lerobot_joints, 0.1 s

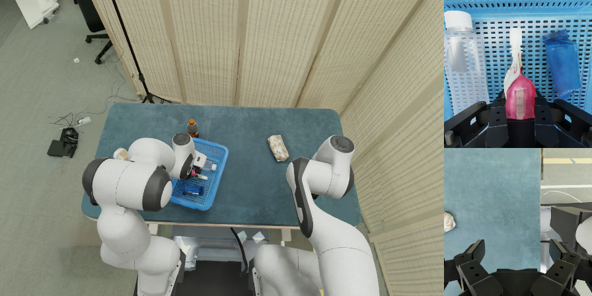R joints -6 -43 -8 -157 -6 113 35, 307 -331 295, -1 0 -100, -100 -1 1, 85. L joints -3 8 -8 -152 0 159 47, 412 171 58, -1 -2 -100, -98 20 1, 26. Camera -88 -5 1255, 48 2 -88, 8 -100 2
{"right_j1.pos": -5.5, "right_j2.pos": -43.3, "right_j3.pos": -8.2, "right_j4.pos": -156.8, "right_j5.pos": -6.3, "right_j6.pos": 113.4, "right_j7.pos": 35.5, "right_grip.pos": 100, "left_j1.pos": -2.5, "left_j2.pos": 7.8, "left_j3.pos": -7.6, "left_j4.pos": -152.1, "left_j5.pos": -0.4, "left_j6.pos": 159.2, "left_j7.pos": 46.6, "left_grip.pos": 30}

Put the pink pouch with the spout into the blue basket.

{"right_j1.pos": -5.5, "right_j2.pos": -43.3, "right_j3.pos": -8.2, "right_j4.pos": -156.8, "right_j5.pos": -6.3, "right_j6.pos": 113.4, "right_j7.pos": 35.5, "right_grip.pos": 100, "left_j1.pos": -3.3, "left_j2.pos": 8.7, "left_j3.pos": -6.4, "left_j4.pos": -152.4, "left_j5.pos": 2.6, "left_j6.pos": 160.7, "left_j7.pos": 43.7, "left_grip.pos": 69}
